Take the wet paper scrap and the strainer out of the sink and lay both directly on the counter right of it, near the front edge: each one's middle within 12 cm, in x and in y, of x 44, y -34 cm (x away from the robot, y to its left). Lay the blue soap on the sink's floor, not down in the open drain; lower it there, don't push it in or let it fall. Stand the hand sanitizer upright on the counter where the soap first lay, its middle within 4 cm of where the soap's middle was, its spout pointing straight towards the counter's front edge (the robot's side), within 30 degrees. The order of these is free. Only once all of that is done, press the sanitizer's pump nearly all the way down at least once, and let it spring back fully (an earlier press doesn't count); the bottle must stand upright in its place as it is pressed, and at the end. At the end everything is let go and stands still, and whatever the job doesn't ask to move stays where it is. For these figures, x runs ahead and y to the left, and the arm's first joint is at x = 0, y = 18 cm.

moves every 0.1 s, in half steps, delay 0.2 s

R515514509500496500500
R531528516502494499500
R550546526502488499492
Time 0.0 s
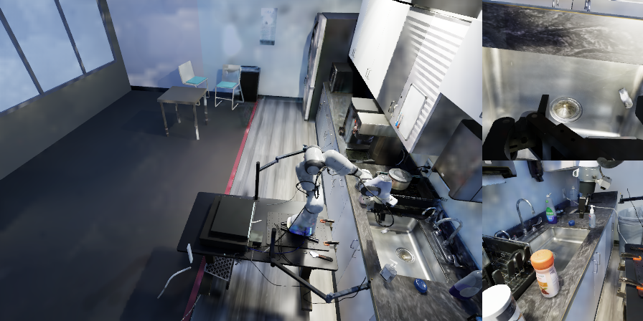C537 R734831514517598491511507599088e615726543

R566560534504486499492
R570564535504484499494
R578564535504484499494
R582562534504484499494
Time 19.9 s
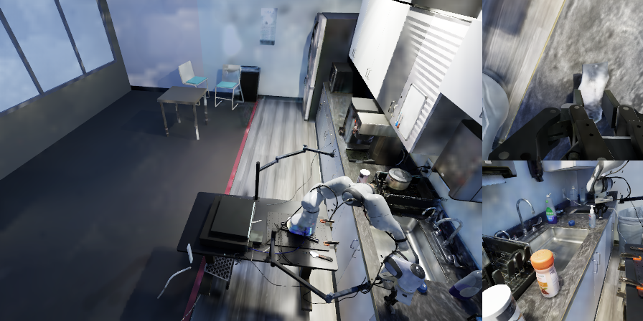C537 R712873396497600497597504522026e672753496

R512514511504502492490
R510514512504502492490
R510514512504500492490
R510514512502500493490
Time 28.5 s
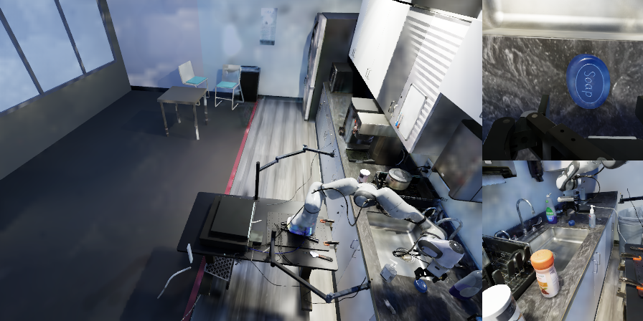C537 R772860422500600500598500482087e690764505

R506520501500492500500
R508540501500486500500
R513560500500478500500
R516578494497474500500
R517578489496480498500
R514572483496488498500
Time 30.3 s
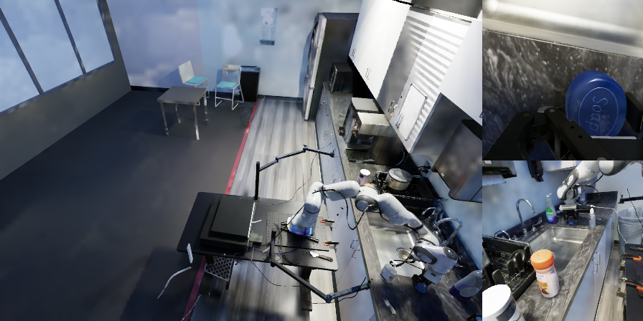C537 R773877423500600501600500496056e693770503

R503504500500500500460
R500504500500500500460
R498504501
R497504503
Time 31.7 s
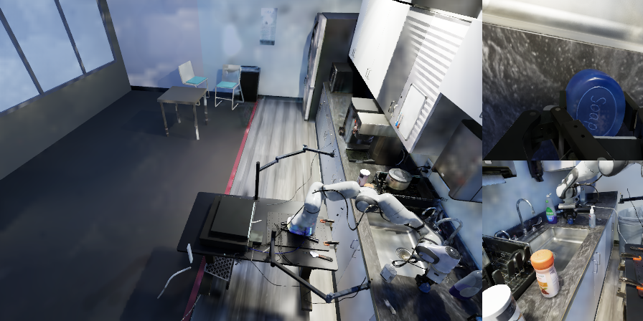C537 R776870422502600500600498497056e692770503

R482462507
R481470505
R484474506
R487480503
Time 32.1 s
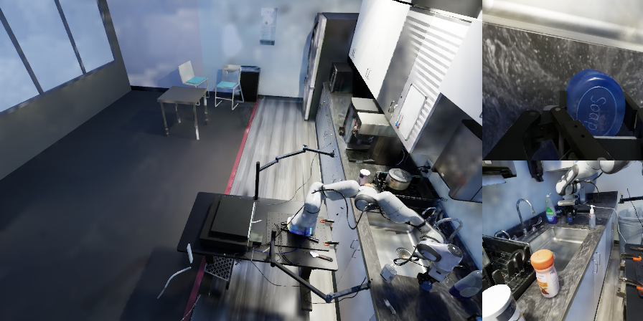C537 R775867422501600501600499496056e691768503

R491488505
R492498506
R495504507
R498506504
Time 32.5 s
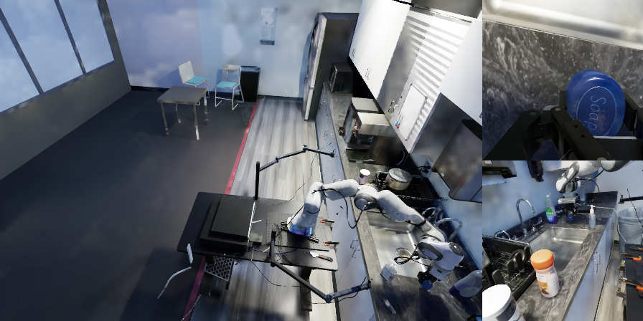C537 R774864422500600501600500497056e691767504

hold
hold
R502498496
R503498495
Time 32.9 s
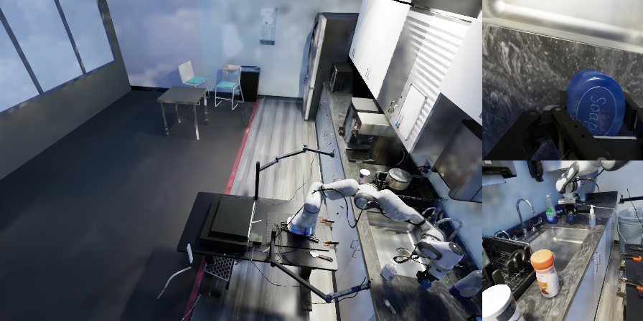C537 R773865423499600501600501496056e691766504

R503500495
R503500497
hold
hold
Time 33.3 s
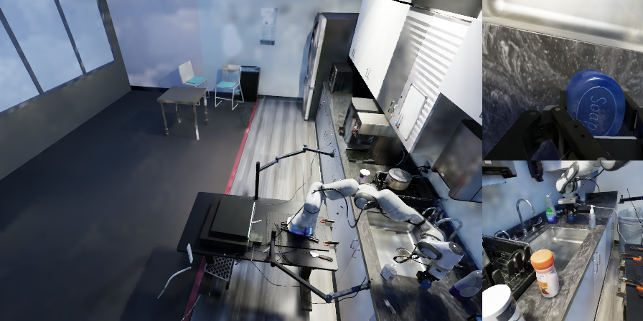C537 R773864423500600500600500496056e691766504

hold
R501500523500492500490
R500498544500484500490
R500496572500472500490
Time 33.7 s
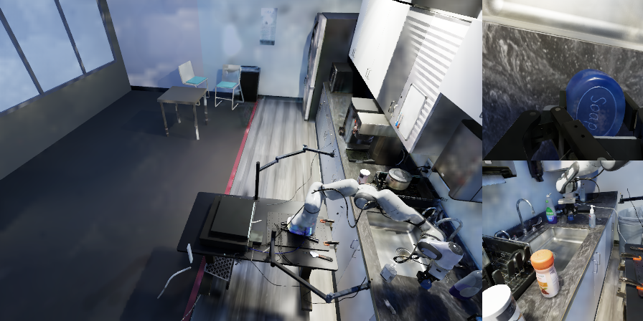C537 R773865423500600500600500497056e691765505

R499492594503464500490
R495490595503464500490
R492488597503462500490
R489488597502460499490
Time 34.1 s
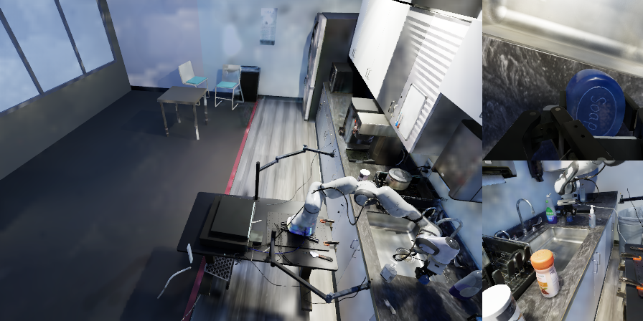C537 R775865435499600499599501511056e690760510

R488490595503460497490
R486490597503460497490
R487488598502458499490
R488488593502460499490
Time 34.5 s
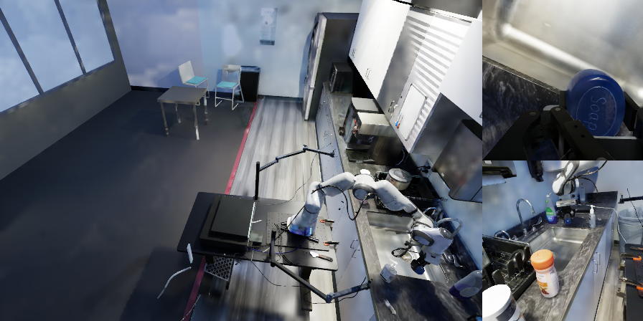C537 R775864449499600499596501529056e687753516

R489490594502458499490
R491496593502456499490
R490498576502462499490
R492516569500458497490
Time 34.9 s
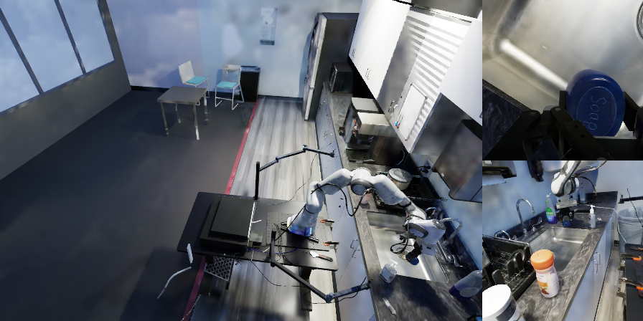C537 R774864464499600500588501547056e683747521

R493532560500452497490
R494558546500450497490
R495576532502450499490
R499568514502458499490
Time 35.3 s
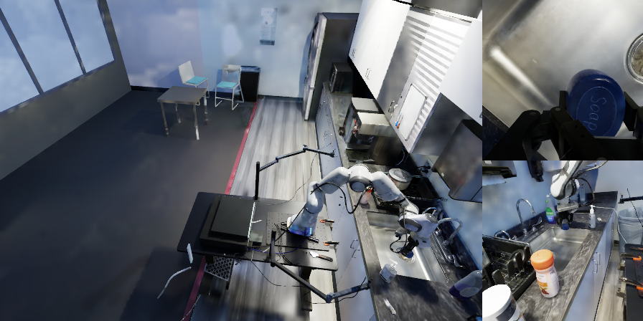C537 R773868473499600500578501563056e682745523

R503578497502462499490
R509586485502462499490
R510592481502462499490
R512600480502462499490
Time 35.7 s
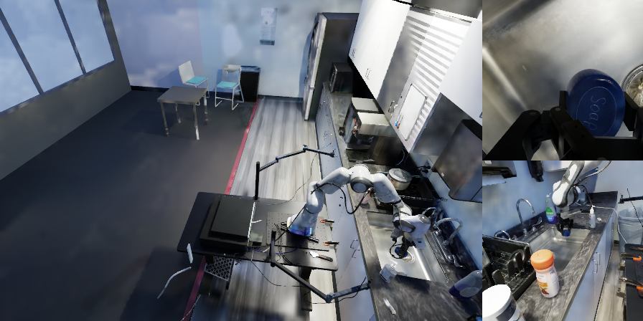C537 R772878478499600500564501577056e684748523

R515604480500462497490
R516600482500462497490
R518596480502464499490
R520586481502466499490
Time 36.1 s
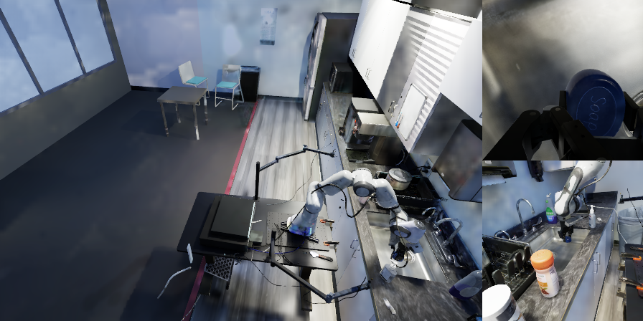C537 R770894478499600499547501588056e689754519

R523576478502470499490
R525558477500478497490
R525550477500484497490
R523544478500488497490
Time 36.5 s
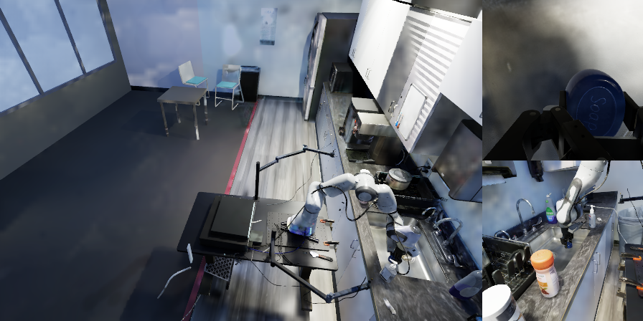C537 R770903478499600499536501593056e693759517

R522540479503490497490
R522534479503492497490
R521530478503494497490
R521530478
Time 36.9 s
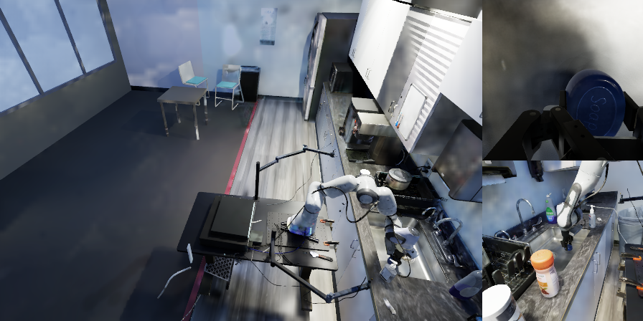C537 R770908478499600499531501595055e695762516

R521530478
R519532479
R519530479
R519524479
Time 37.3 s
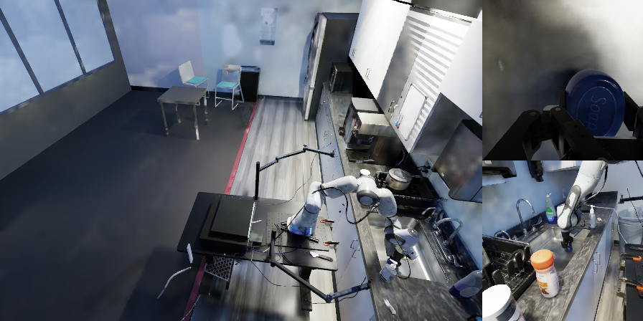C537 R771910478499600499531501595055e695764515

R519518479
R520514481
R520514481
R516512482502498499523
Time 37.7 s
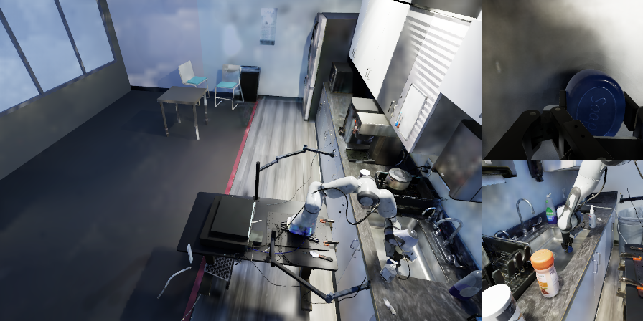C537 R771911477499600499530501595055e696766514

R510510487502500499523
R506506495500500500523
R501502502501500502515
R499500506501500502506
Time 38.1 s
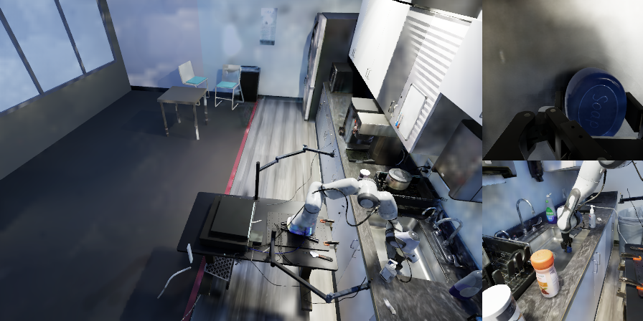C537 R773913474501600500530500595075e697768513

R497498505
R494498505
R494498502
R496498501
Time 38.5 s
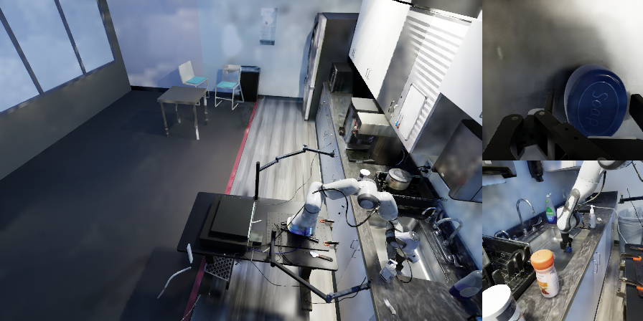C537 R773913475500600500530500596078e697768513

R496498501
R497496500
R497496500
R497496500
R497496500
R497496500
R497496500
R497496500
R497496500
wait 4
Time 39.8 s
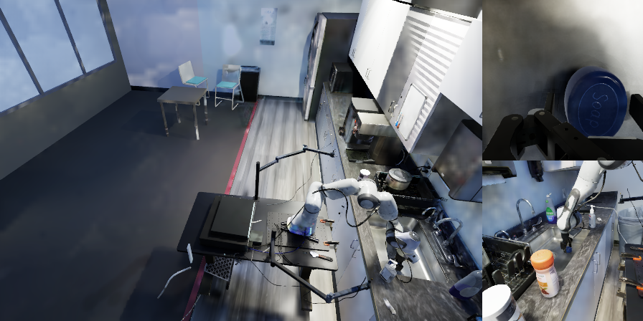C537 R773913475500600500530500595078e697768513

hold
R497500503
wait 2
R500478503499498498500
R501456502498496494500
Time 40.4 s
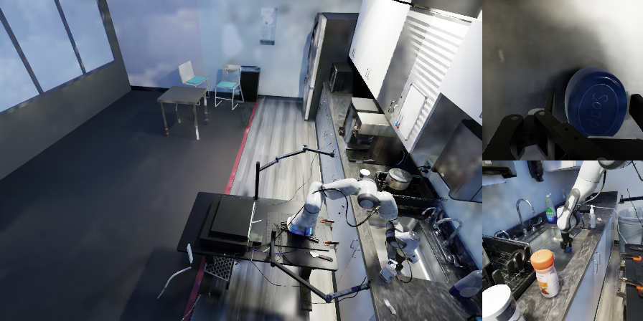C537 R773913475500600500530500595078e696767513

R504418502497494490500
R504388505497490487500
R526410522497488484486
R546444543497488484486
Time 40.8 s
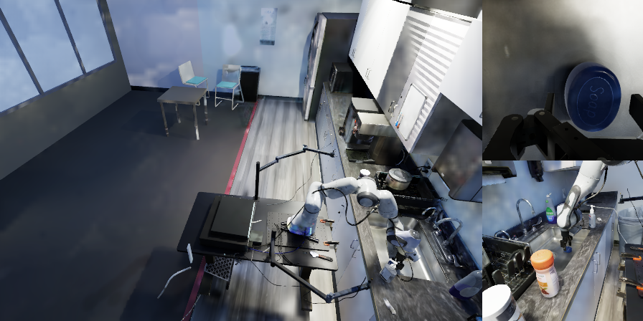C537 R774905475502600499528500596078e694763514

R560482557497488484490
R574512561496488485487
R581526561496490485488
R586532554496492485491
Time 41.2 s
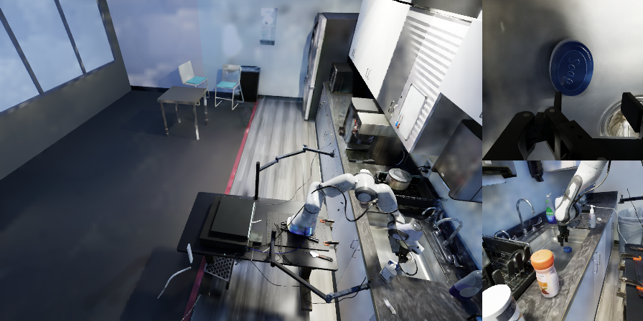C537 R780896481509600499523499597061e691757517

R589534546497494487488
R587534537497496487488
R581532527495498488491
R573530520497500490500
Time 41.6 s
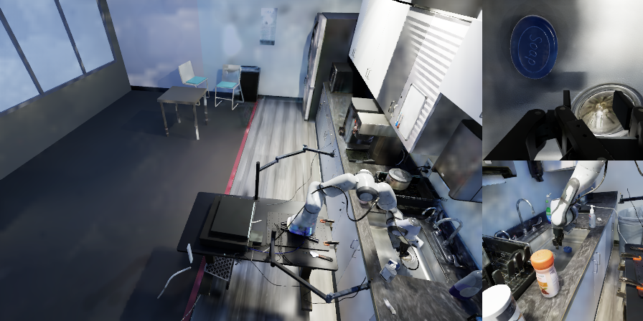C537 R789898491514599498517499599039e695760520

R564528515497500490500
R552524507496500493500
R548522505496500493495
R545520504496500493495
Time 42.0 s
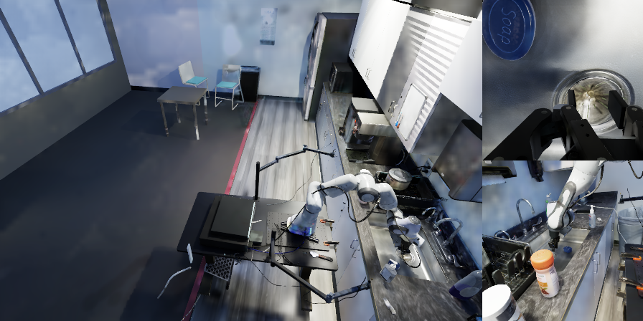C537 R794899494516599498516499599039e697763522

R545520504496500493500
R545522507496500493500
R545522507496502493500
R543522506496502493500
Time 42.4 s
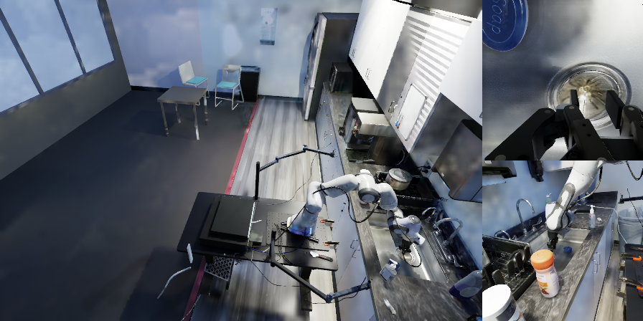C537 R797900496518598498515499599034e698764522

R538522502498502494500
R533520499498502494500
R530520496
R527518496
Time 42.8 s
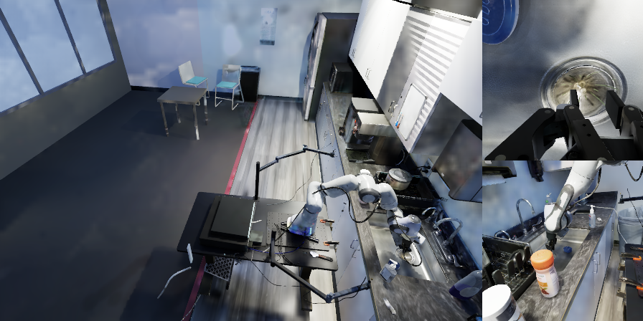C537 R798900497518598498515499599034e699765523

R527518496
R527518496
R523516497
R517514499
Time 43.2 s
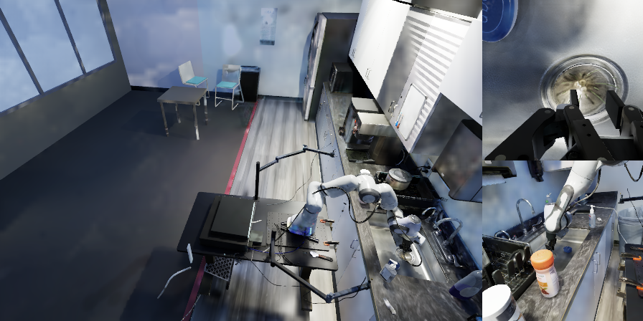C537 R800901497520598497516500599034e700767523

R510508500
R504500499
R502496499
R497494500
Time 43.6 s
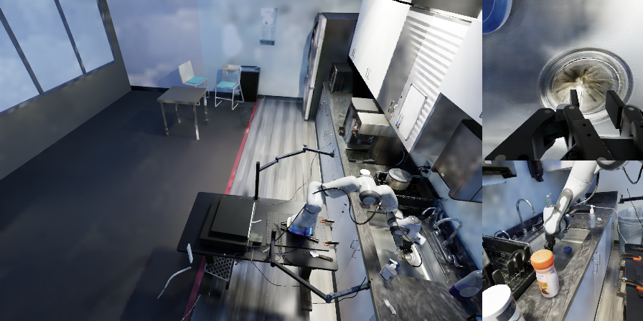C537 R802903497521598497516500599034e701769523

R494494499
R493496501
R493496501
R493496501
R493496501
R493496501
R493496501
R493496501
R493496501
R494496502
R494498502
R497498503
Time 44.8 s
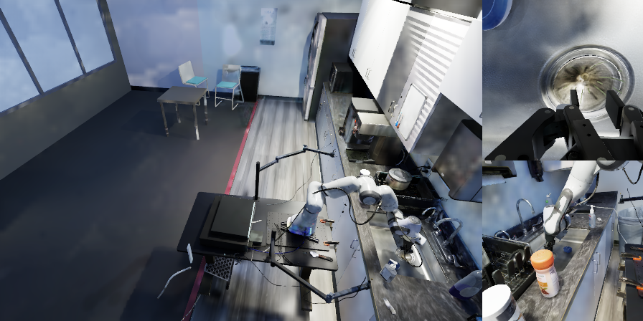C537 R802903496521598496516500599034e701769522

hold
hold
hold
hold
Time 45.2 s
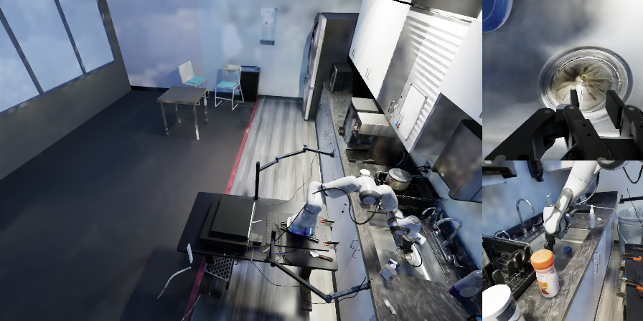C537 R802903497521598497516500599034e701768522

R508508501
R520514502
R524528501
R528542500
R533568496500500500494
R536588494499500498494
R538588492
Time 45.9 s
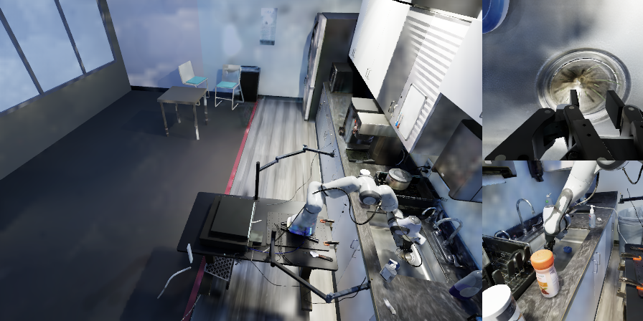C537 R802905498520598497516500599033e702771522

R541580493
R542568491
R542558491
R538544492
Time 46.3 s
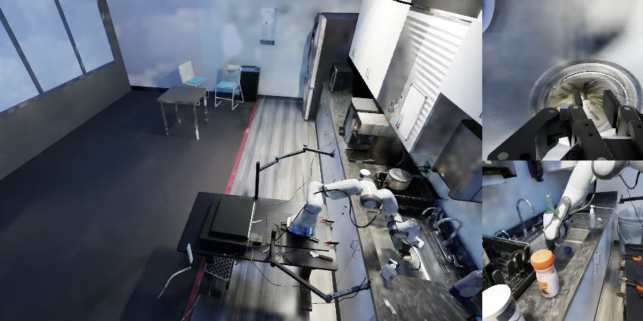C537 R803915498518598498515499599028e704778522

R533532493
R531522493
R529518494
R523514497
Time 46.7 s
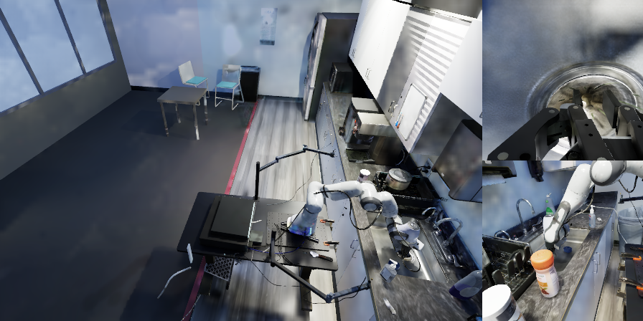C537 R805918497519598497515500599028e706783521

R516512497
R507508499499500498472
R501506502498500501472
R496506501500500503475
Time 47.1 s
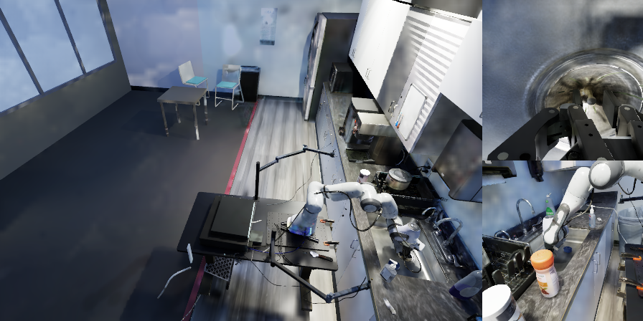C537 R808920496521598497515500599020e707785521

R496504501500500503485
R493502501500500503490
R493502501500500503490
R493502501500500503490
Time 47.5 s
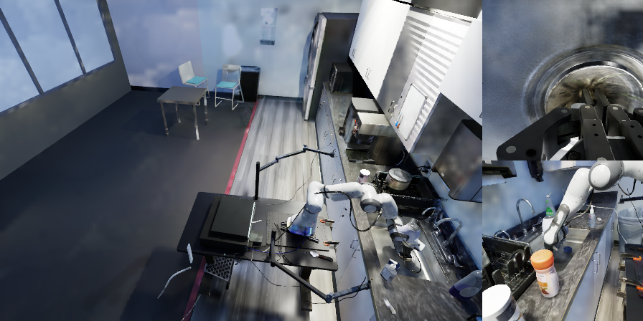C537 R809920497521598497515500599010e707784521

R493502501
R493502501
R493502501
R493502501
R491482502
R488462502
R484430503
R478396502
R476384502
R467386504
R465414505
R464442506
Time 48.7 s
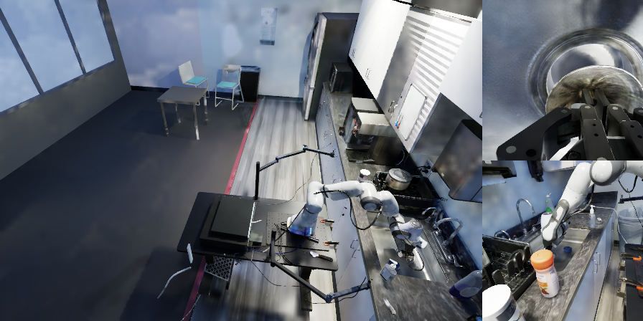C537 R810908496522598496515500599010e705779522

R467464504
R471474503
R476476502
R478474502
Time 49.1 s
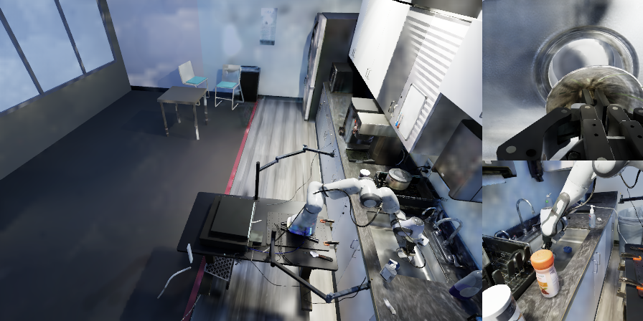C537 R808906497521598497516500599010e703774522

R481474502
R484478503
R490488503
R494496502
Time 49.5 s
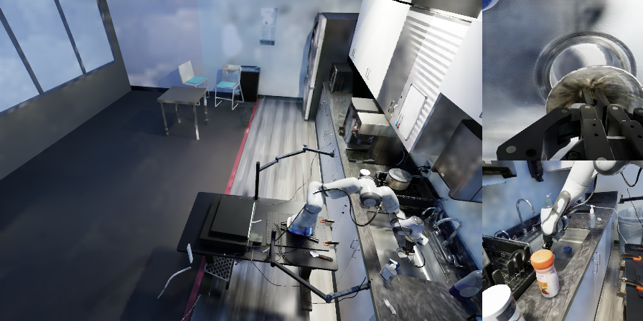C537 R806903497521598497516500599010e702772523

R498504501
R503506500
R504506499
R507506499
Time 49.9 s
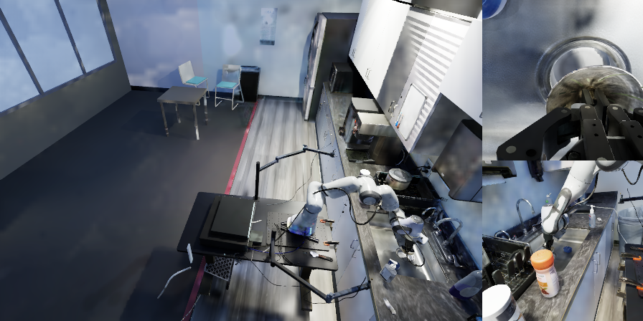C537 R804902497520598497516500599010e701770523

R507504499
R507504499
R506504498
R507504496
R507504496
R507504496
R506504498
R506504498
R504504499
hold
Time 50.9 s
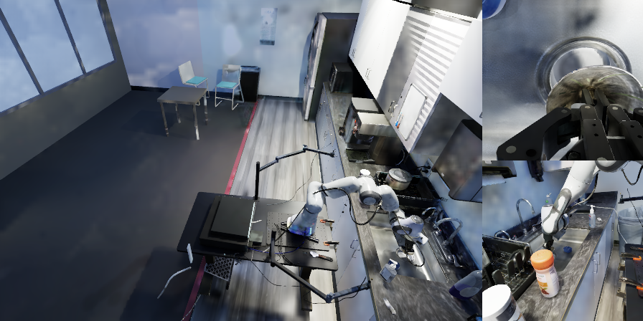C537 R805902497520598497516500599010e702770523

hold
hold
hold
hold
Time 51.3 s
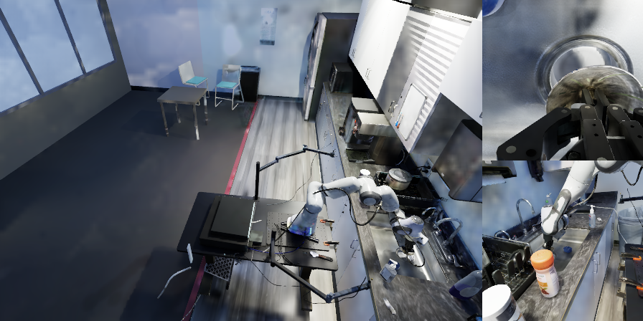C537 R805903497520598497516500599010e702771523

R487476497
R478456495
R458416490
R436380488
R413354489
R418382495
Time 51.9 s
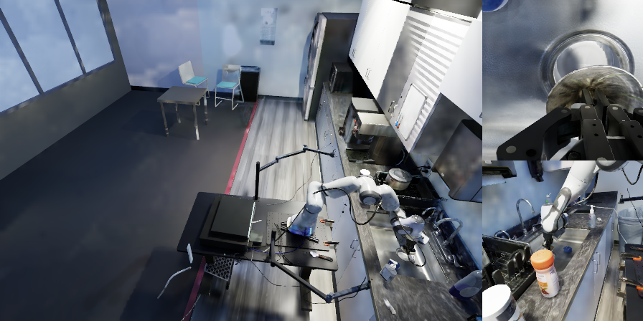C537 R805897495521598496516501599010e699766523

R411380498
R404380496
R397372491
R389368472
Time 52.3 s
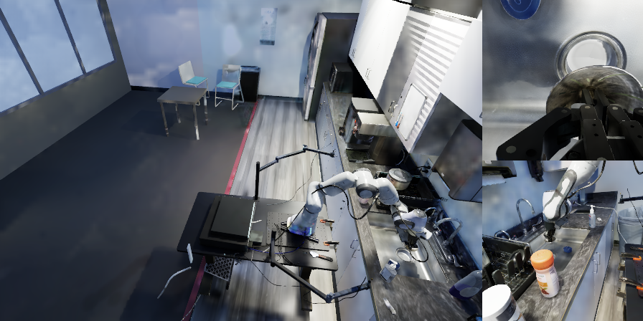C537 R798879492521598495517501599010e690753523

R384368456
R392396444
R402426441
R416450442
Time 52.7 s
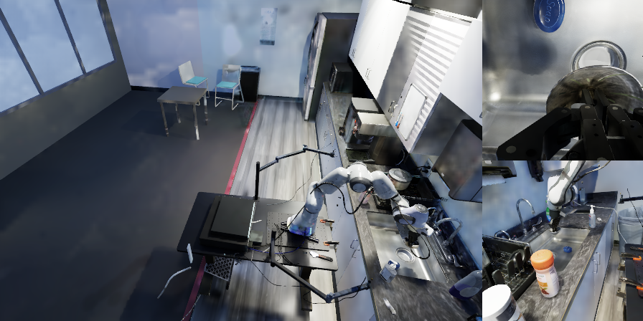C537 R785860482520598494516502599010e677742523

R438472465
R448484462504498499491
R450488455506498498491
R449490441506498498491
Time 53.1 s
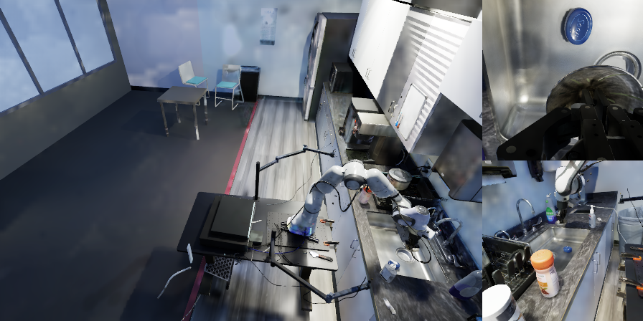C537 R778856473519598494516503599010e671738522

R456490453506498498491
R458488449
R461488446505498496491
R462486435505496496491
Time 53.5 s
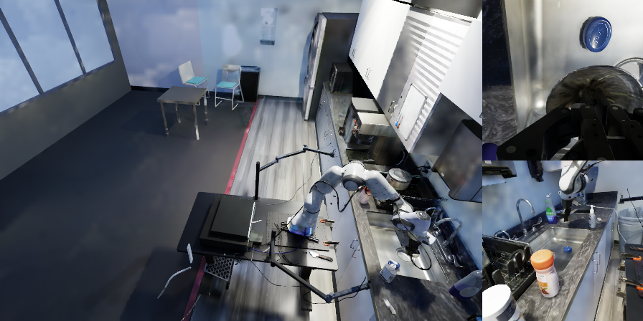C537 R773856463519598494517502599010e670738519

R469488450505498496491
R473488445
R475492441506498498491
R471494430506498498491
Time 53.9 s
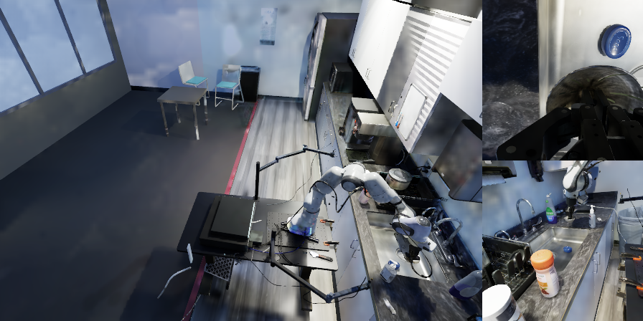C537 R766855452519598494516502599010e668738516

R480498444505498496491
R481500438505498496491
R481502436505498496491
R478502425505496496491
